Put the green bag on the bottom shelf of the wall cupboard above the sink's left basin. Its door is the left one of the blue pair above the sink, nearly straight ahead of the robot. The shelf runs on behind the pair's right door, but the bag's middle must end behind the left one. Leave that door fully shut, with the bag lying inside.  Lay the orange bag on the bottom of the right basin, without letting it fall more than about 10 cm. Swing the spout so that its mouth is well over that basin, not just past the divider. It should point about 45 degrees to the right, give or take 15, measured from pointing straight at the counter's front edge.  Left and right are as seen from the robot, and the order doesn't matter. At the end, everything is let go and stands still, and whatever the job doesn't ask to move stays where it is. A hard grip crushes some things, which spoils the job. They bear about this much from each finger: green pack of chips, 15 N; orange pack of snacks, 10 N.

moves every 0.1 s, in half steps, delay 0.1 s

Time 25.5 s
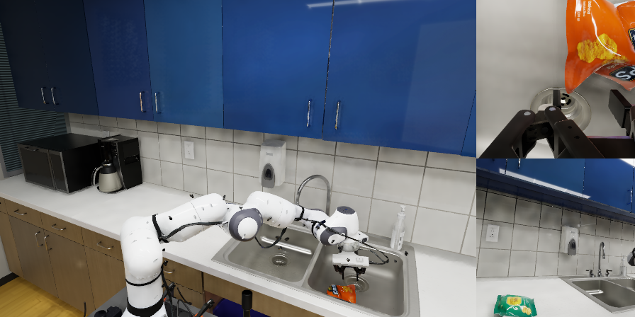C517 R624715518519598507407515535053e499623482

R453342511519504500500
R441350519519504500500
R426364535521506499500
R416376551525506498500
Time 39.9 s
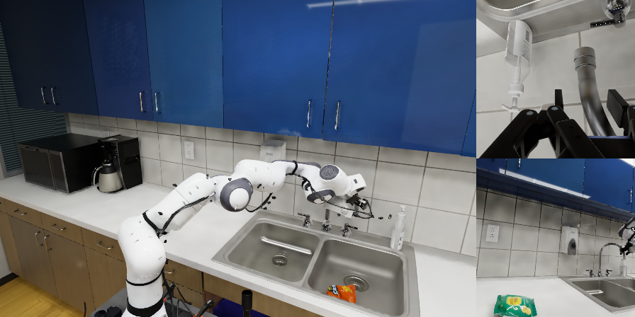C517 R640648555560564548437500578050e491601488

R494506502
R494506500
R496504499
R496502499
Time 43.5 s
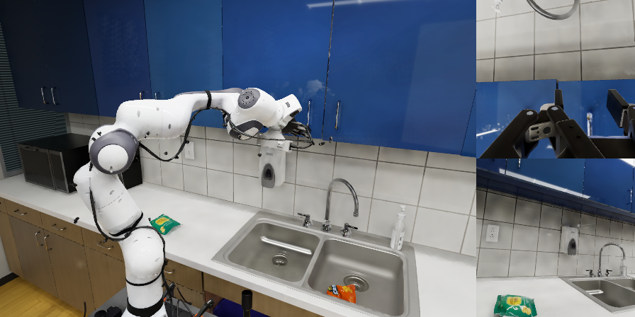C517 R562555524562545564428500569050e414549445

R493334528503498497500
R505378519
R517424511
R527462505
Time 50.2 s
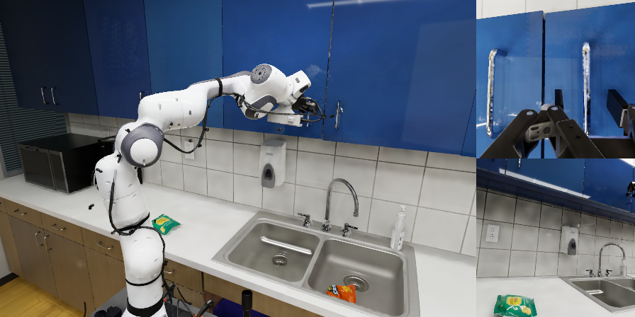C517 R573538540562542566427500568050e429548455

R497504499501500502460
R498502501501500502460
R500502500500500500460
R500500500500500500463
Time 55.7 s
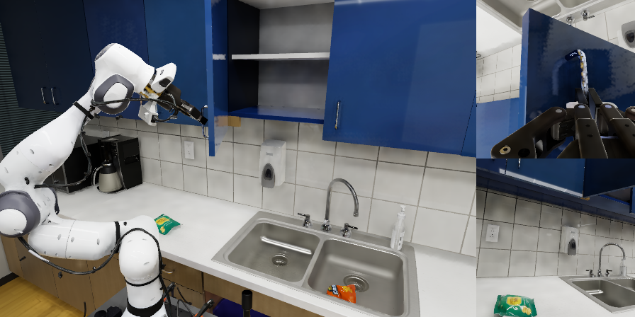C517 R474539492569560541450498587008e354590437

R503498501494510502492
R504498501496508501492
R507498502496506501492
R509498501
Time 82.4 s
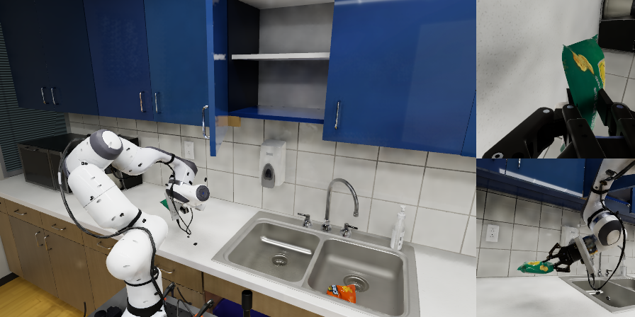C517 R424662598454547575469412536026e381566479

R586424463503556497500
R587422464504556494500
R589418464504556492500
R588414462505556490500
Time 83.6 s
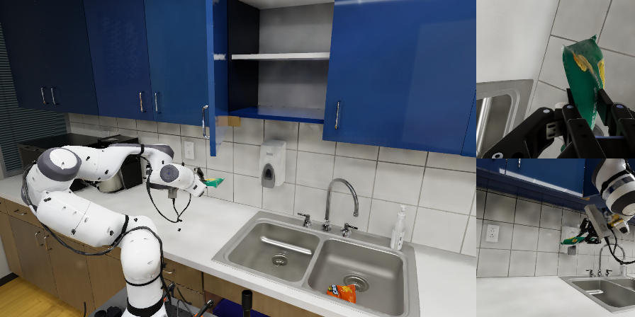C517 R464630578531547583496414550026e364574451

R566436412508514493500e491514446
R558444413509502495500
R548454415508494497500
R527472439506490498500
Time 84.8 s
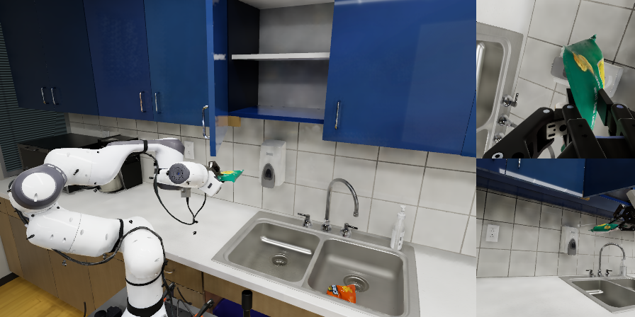C517 R485611547535538586492410543026e364577433

R504474435509486495500
R505472430506486494500
R511468419508486493500
R509472435506488494500
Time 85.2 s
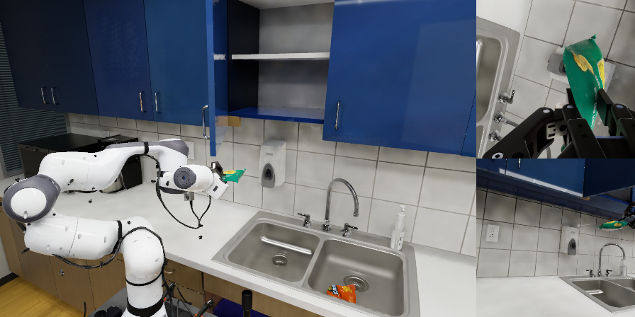C517 R488607537531535589489409540026e363580428

R510472433508488493500
R510472428505488492500
R517466417507488491500
R510472435506490494500
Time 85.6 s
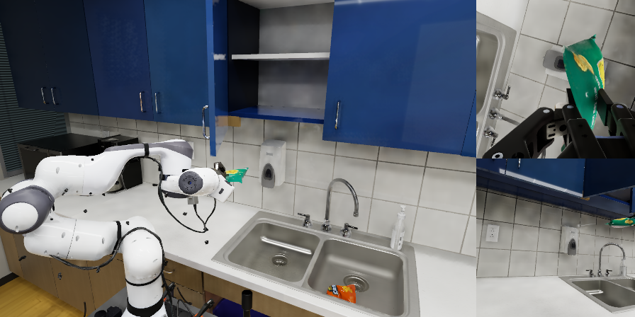C517 R491604527527532591486408536026e363582426

R513466436508488493500
R517460434508486493500
R524450425507486491500
R523458441506488494500
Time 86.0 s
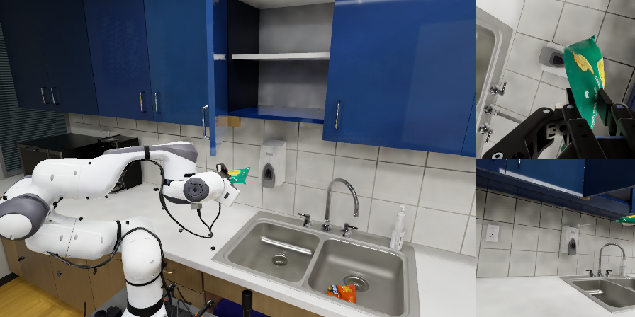C517 R494600516524528593483407532026e362582426

R537448431506486494500
R550438420508480493500
R570418411509478495500
R586404409508478499500
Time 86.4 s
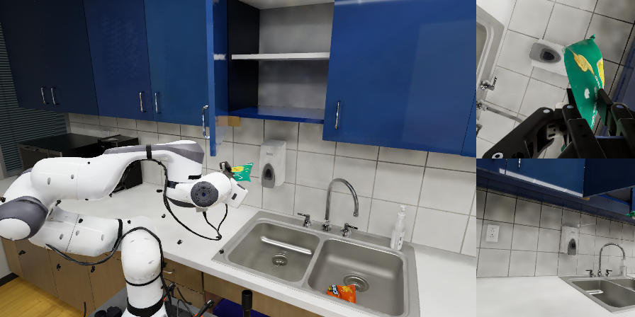C517 R498593505519523596478406527026e367578425

R600396430503478508500
R607390455498476511500
R612384487495476515500
R614382510494476519500
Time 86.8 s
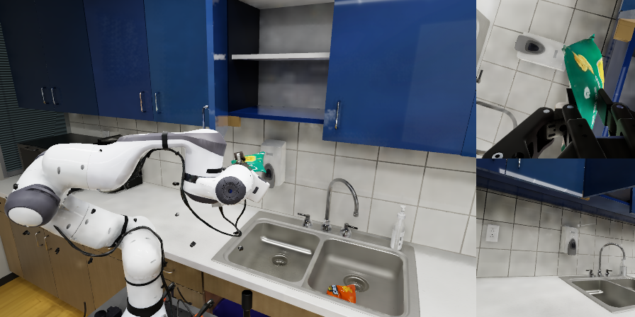C517 R510578493512518598479404521026e381566423

R613380530494476519500
R612376538496476518500e679430538
R609374550496482518500e667442550
R606370559496486518500
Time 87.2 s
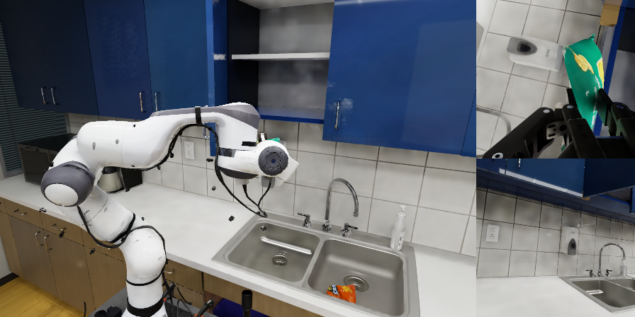C517 R525563495502522598486403522026e403555426

R599370575493500515500
R594372583488510515500
R586378597485518512500
R581380607485524512500
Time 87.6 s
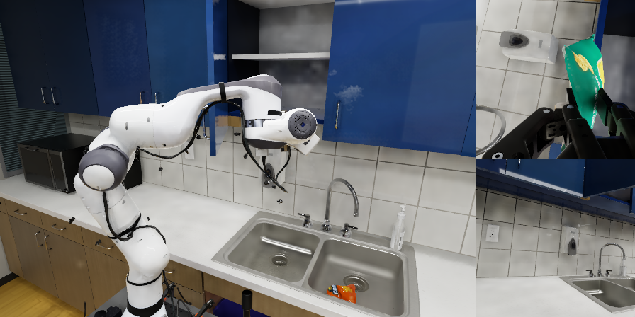C517 R540548504502527596494404527026e420550433

R577386615483528511500
R578394616481530511500
R556424584486520507500
R536452553491512503500
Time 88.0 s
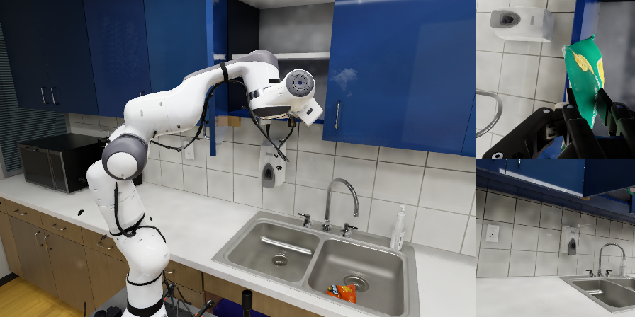C517 R550534519513535593504406534026e428549442

R521474522494504502500
R509484507
R501484502
R496486501
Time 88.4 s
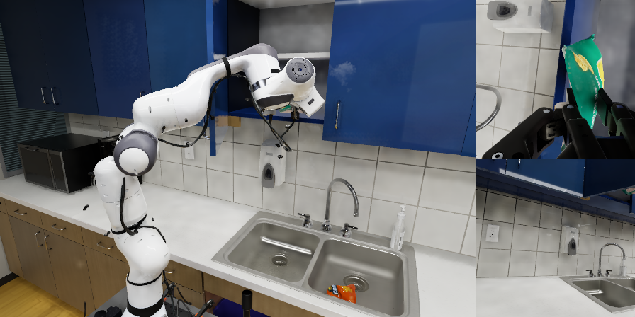C517 R554531524517537591506407537026e432549446

R496488501
R496494501
hold
R498504501
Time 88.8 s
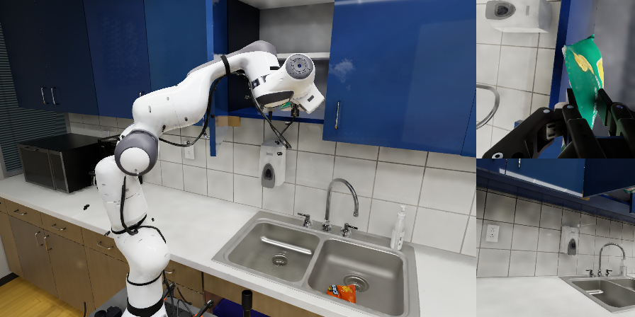C517 R554529524517538591506407537026e432549446

hold
hold
hold
hold
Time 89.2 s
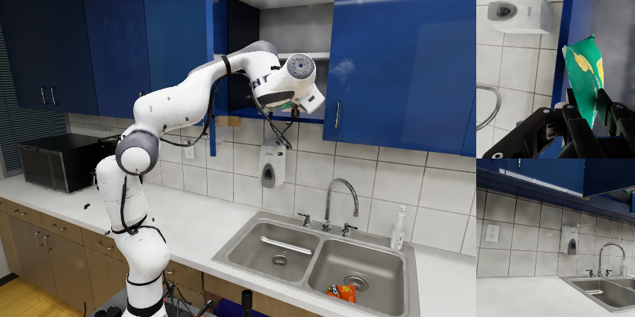C517 R554529524516538591507408538026e433549446

hold
R496496501e497500497
R491492503e493500492
R483484506499500496500e490500484
R473476508e487500475
R467466508500500494500e486502462
R465460504502500493500e486504450
R468458499504500492500e493508439
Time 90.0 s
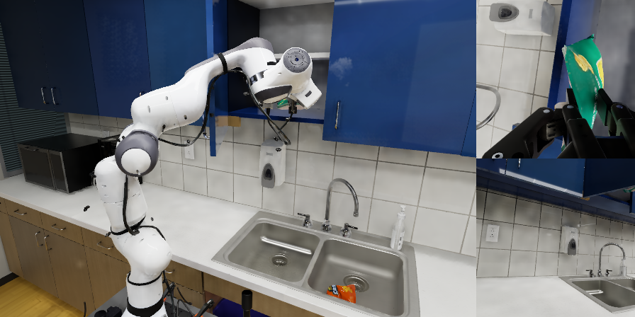C517 R551527525516540590504408540026e432549444

R475464496504500494500e503510431
R486472497505500496500e514514427
R497482499508498499500e528518424
R510494503510498503500e542522428
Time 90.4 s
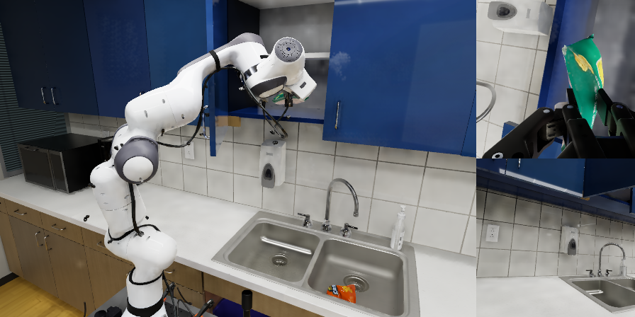C517 R548521524518541590501409541026e433550437

R520508510510496505500e554526432
R530522517509496507500e563530439
R533532526509496507500e570532445
R536538534508494510500e571532455
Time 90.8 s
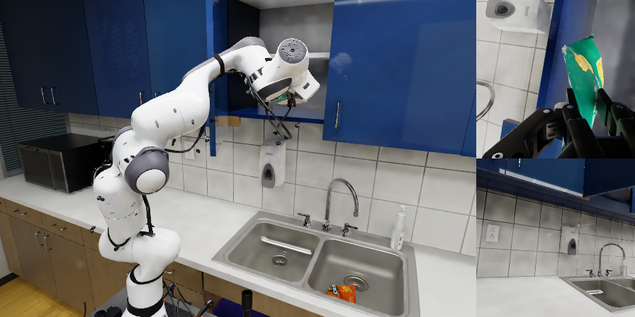C517 R551522525517540590502408540026e439552430

R533538537508494510500e568530465
R528536537507494508500e560528472
R520526531508494505500e546522479
R511516524508496504500e533516484
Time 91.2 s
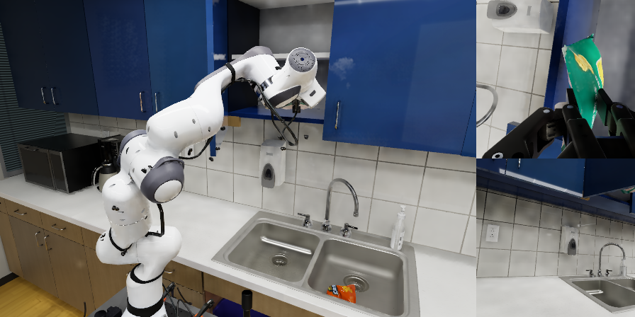C517 R555527528515540590505408540026e446555426

R506510517508496504500
R505508515505498502500
R505508515505498502500
R505508515505498502500
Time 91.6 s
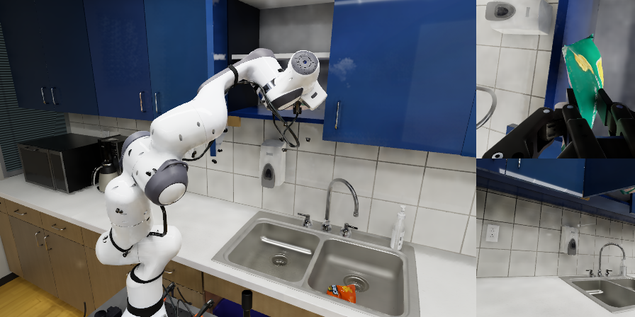C517 R556528529514539591505408539026e448556425

R504508516505498502500
R503508514
R502508510
R499506504
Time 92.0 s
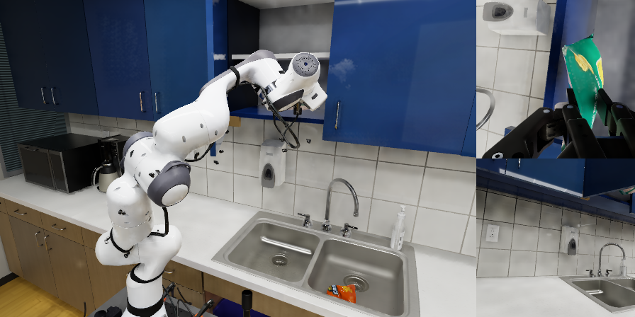C517 R557529530514538591506408538026e449557425

hold
hold
hold
hold
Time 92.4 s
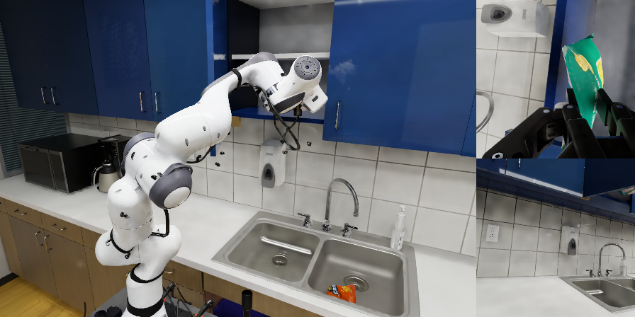C517 R557529530513537592506407537026e450557424

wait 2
R508502529
R518504557499498498500
R522506560
R531506574
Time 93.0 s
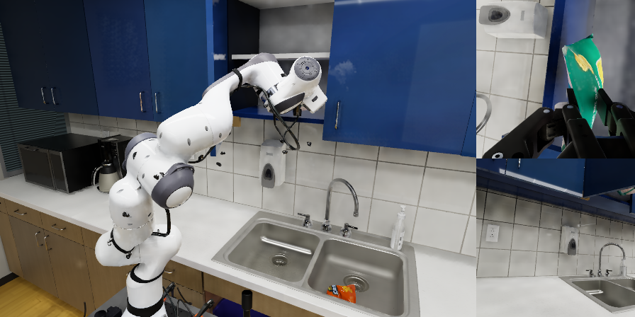C517 R557530534512537592506407536026e451557425

R535498579
R532492565
R534488571499500496500
R533484573
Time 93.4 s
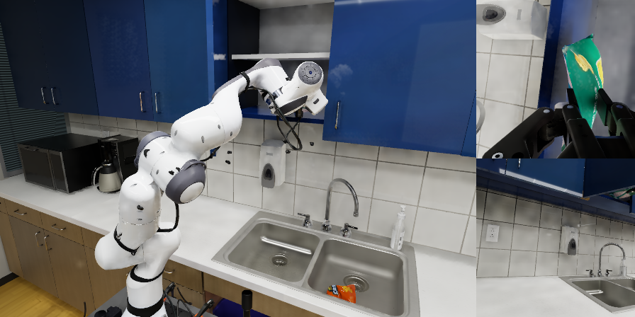C517 R561533546510537592505407537026e457558432

R530482559
R530482566
R531482561
R528482554499502498500
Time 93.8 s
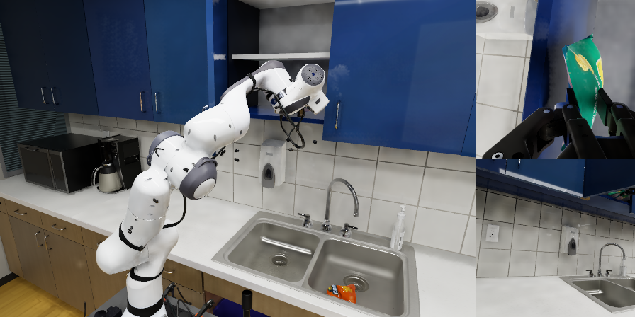C517 R564534557509537592505407537026e464559440

R524482549
R522484539
R523484530
R521484522
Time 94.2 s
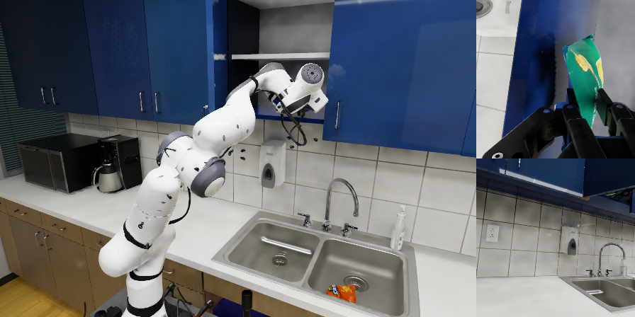C517 R567535566510539592505408538026e468561447

R519484517
R515486507
R513490500
R511494494
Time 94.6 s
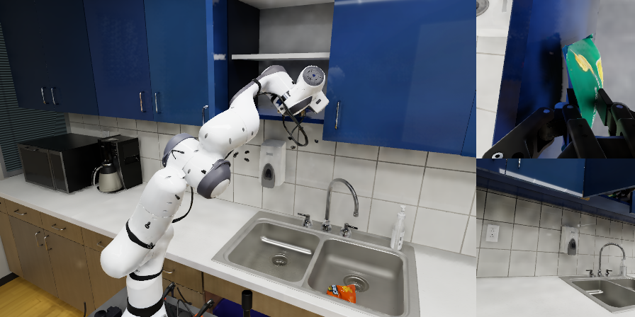C517 R569537570509538592505408538026e471563450

R507496491
R506498494
R504496492
R503494490
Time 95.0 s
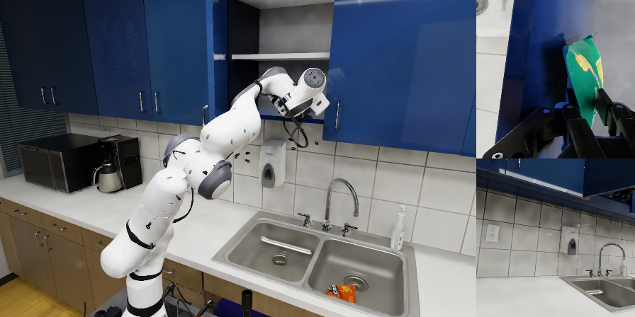C517 R569538570510538592506407537026e472564450

R502490489
R502488489
R502488489
R502488489
R500488489
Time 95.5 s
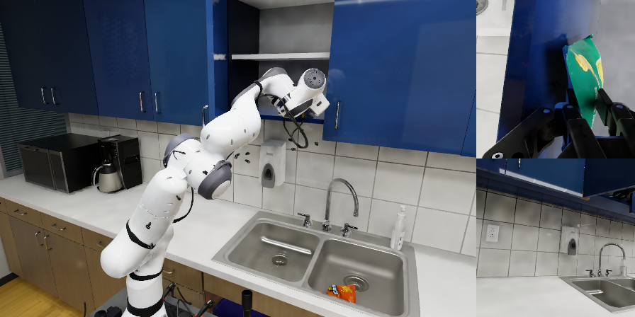C517 R570538570510538592506407537026e472564450

R499490492
R496490495
R496492499
R494494500
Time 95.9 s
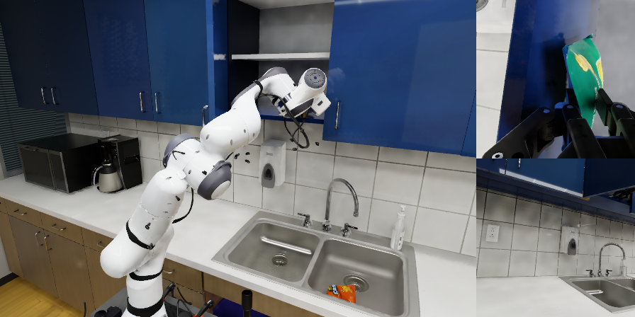C517 R570537569511537592504407537026e472564449

R496496501
hold
hold
hold
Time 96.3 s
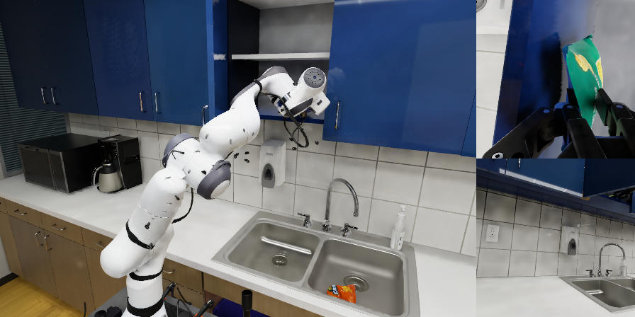C517 R570536569510537592504407537026e471563449

hold
hold
hold
hold
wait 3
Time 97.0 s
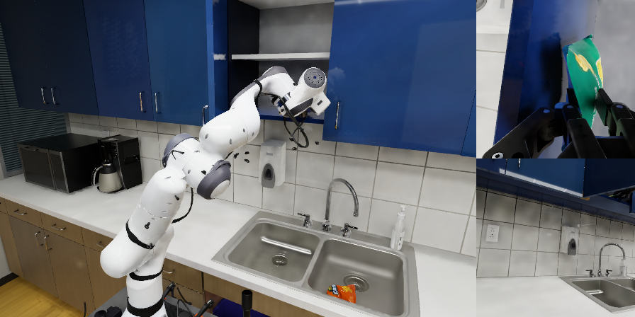C517 R570537569511537592504407537026e471563449

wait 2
R498504501
R498508501
R498508501500498500527
R498508501498498501527
R500510500498498501524
R500508500498498501515
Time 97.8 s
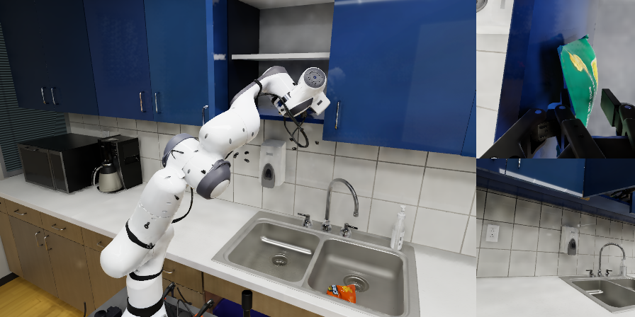C517 R570537569510537592504407537043e471563449

R498504471500498500507
R494500443
R492500437
R489502428
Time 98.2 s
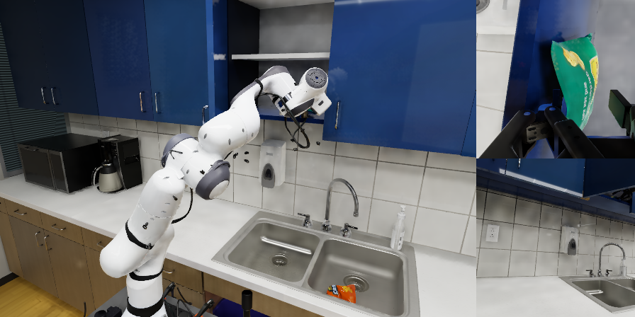C517 R570536565509537593504407537054e470563447

R486506433
R483508442
R484510449
R485510465
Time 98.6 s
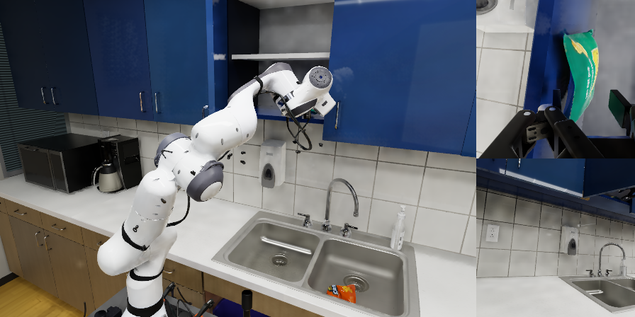C517 R570535554509536593504407536054e467561441

R486510473
R488508479
R487506481
R488506479
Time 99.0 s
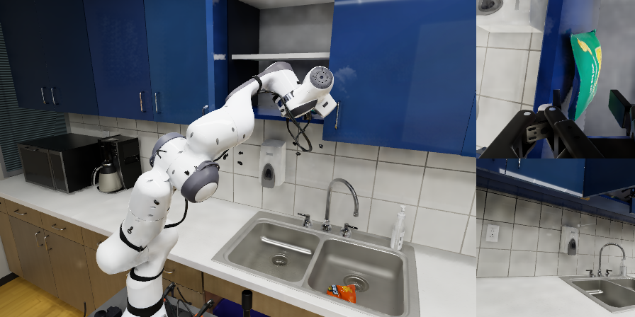C517 R569536550509537592504407537054e465560438

R488504479
R490504478
R489504483
R489504487500500500460
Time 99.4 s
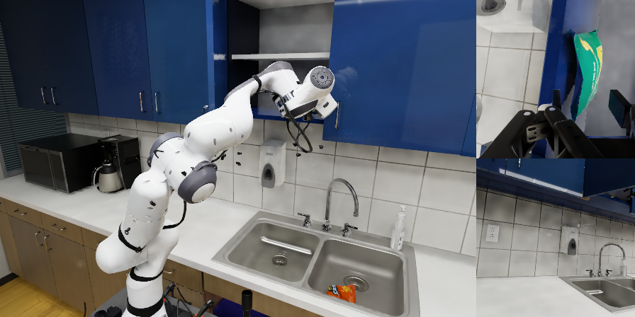C517 R568536547509537592504407537054e463560437

R491504493500500500460
R490504497500500500460
R491504499499500498460
R491502499499500498469
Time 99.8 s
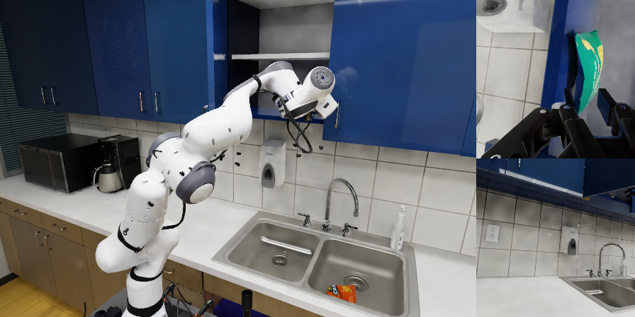C517 R568536545509537592504407537027e463560436

R493502498499500498478
R495500498500502500487
hold
hold
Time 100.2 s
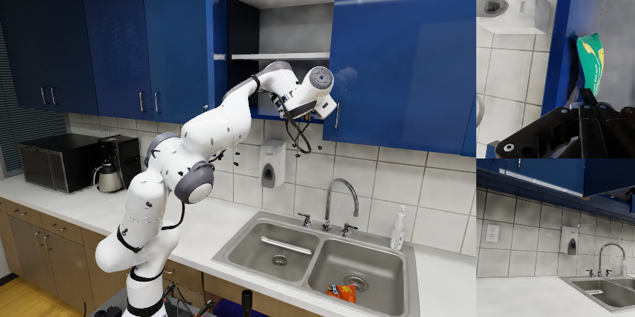C517 R567536545509537592504407537000e462559435

hold
R505498502
R503498503
hold
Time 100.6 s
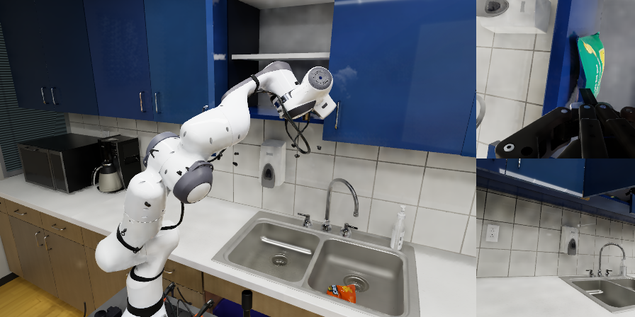C517 R567537545510537592504407537000e461559435

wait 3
R498504494497496499500e505504496
R489518474495492498500e503508480
R471536444489482493500e499514451
R448554404482472485500e494522417
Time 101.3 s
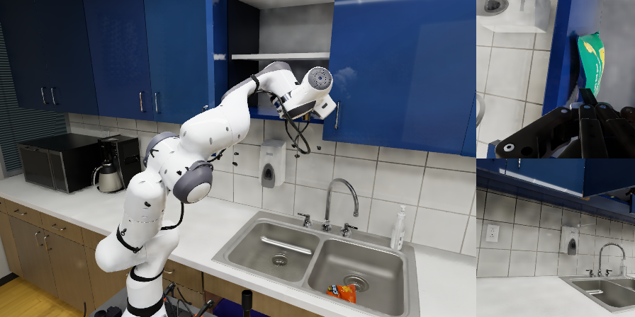C517 R567537545510538592503407538000e461559433

R420560361477462478500e483534381
R391556320476456468500e465546351
R360544287474450458500e442558332
R334534262471450449500e413568323
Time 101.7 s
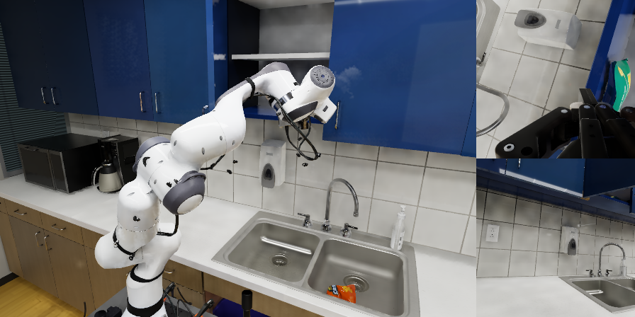C517 R557545527501550587487414549000e456561422

R370522321479464461500e432558365
R357520315475468454500e409564371
R345530305463472445500e386572379
R322540277449476435500e354580384
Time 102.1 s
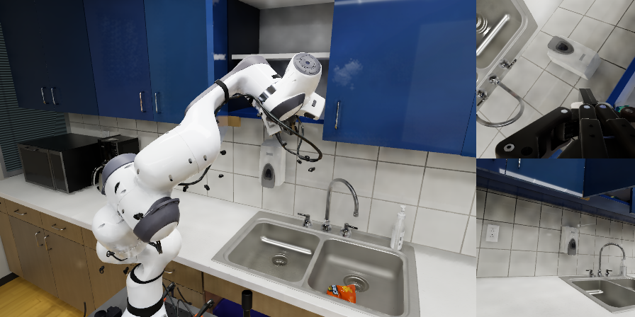C517 R536547497498562579460427556000e442568403

R365530325463484450500e383566412
R368532322459492451500e371570425
R375542330455498452500e371572442
R376546332450502454500e370574453
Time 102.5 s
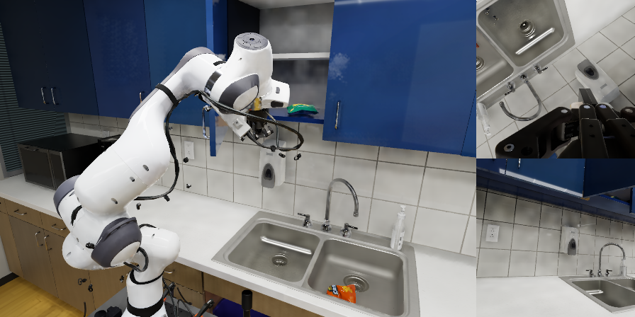C517 R514549471511576564440454565000e423575391

R388538349454506461500e382570466
R420532384466508472500e411556477
R460524425479506482500e449540482
R490522455488502490500
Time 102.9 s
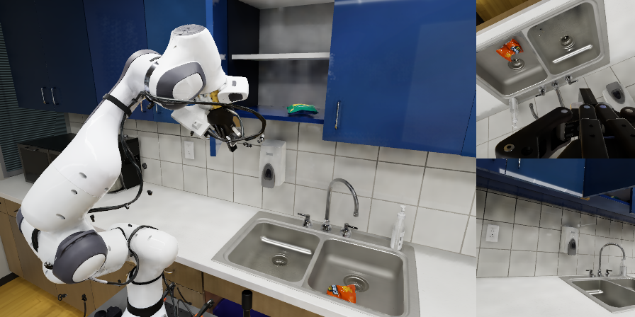C517 R497553453526584547436479574000e407582388

R504518471492500495500
R508512476494500496500
R508508476
R508504474
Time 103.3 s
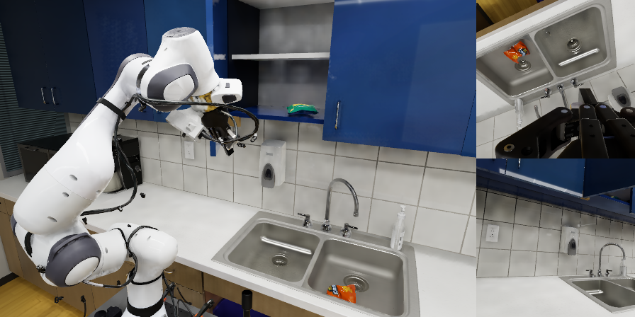C517 R496555451528585544436482575000e404584387

R505502477
R501502485
R499502492
hold
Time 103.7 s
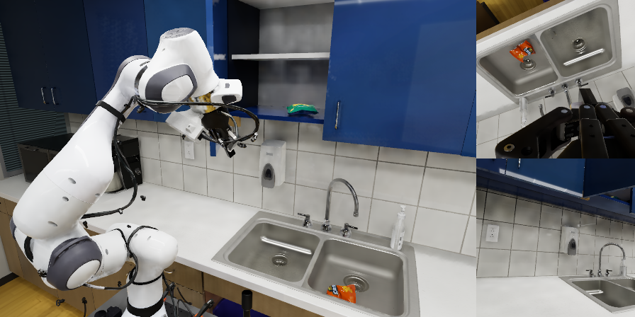C517 R496555448530585543436485575000e404585386

hold
hold
hold
R477500519502504493500
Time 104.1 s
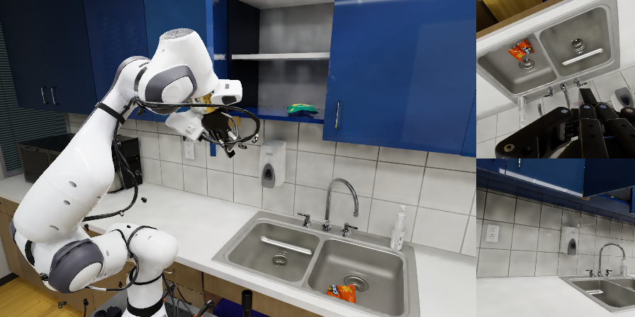C517 R496555448530585544435484574000e405586385

R453502536503506486500
R429502551505508479500
R436504542508508480500
R433508543509510478500
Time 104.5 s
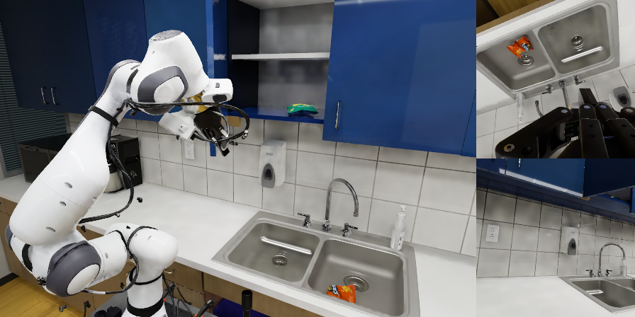C517 R491555452534583543434488574000e402589384

R430510547511510477500
R421510558512510474500
R435510549512508479500
R432510552512508479500
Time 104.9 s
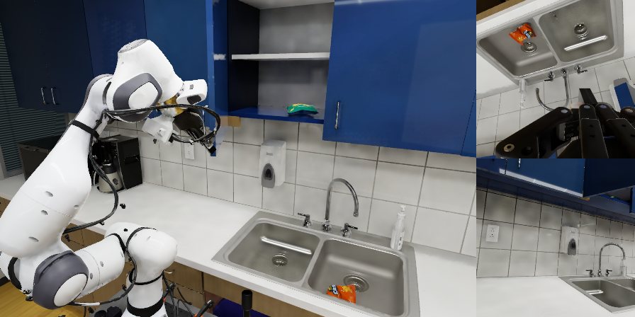C517 R481555458545578543436494576000e395596383

R431510557513508478500
R424510566515508476500e423568515
R437510555512506481500e430556517
R451512564512506485500
